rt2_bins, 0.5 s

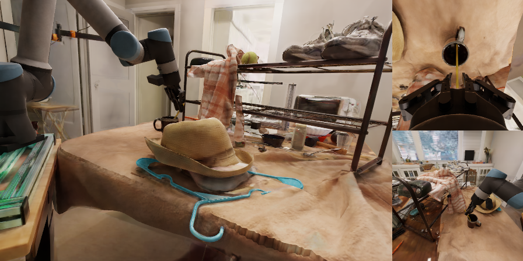R 498 283 132, 26 32 -91, -63 77 9, 27. Camera 602 -591 237, -3 97 -22, 100 4 7

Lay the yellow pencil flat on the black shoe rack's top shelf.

0 128 128 126 128 128 128 254
